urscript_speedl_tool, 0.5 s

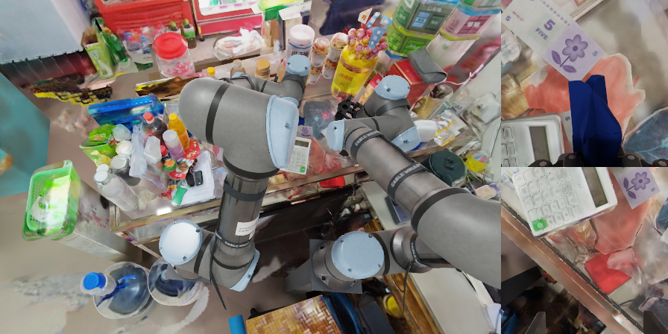R 358 826 523, -6 100 6, 53 -2 85, 87. L 171 898 700, 5 99 11, 30 -12 94, 27. Camera 994, 1 89 46, 100 -1 0

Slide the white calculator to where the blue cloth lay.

speedl(in_tool([-0.106, 0.111, -0.227, -0.04, 0.14, 0.34]), a=5) # right
rq_move(1) # right
speedl(in_tool([-0.278, 0.037, 0.022, -0.52, -0.13, 0.40]), a=5) # left
rq_move(254) # left
